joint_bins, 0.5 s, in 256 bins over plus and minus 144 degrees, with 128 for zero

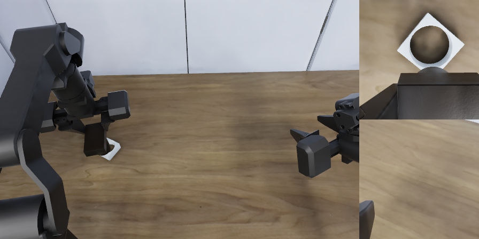R joints 11 44 48 -32 -17 -8, 261 -146 162, 76 45 -46, 50 -87 -2, 65. L joints 10 92 94 -84 0 -3, 298 303 111, 14 3 -99, 22 -98 0, 40. Camera -65 62 556, 66 8 -75, 5 -100 -6

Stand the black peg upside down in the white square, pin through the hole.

128 128 128 128 128 128 195 128 129 128 129 128 128 0
